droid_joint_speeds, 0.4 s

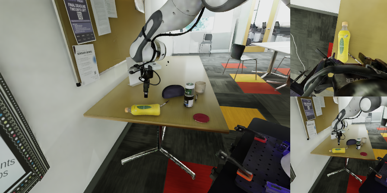R joints 11 47 -19 -87 26 130 118, 704 -31 134, 1 12 -99, 66 -74 -8, 90. Camera 140 496 514, 66 -60 -45, -70 -71 -6

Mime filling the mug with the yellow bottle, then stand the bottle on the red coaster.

[-0.01, 0.07, 0.01, 0.12, 0.01, -0.04, 0.04, 0.00]
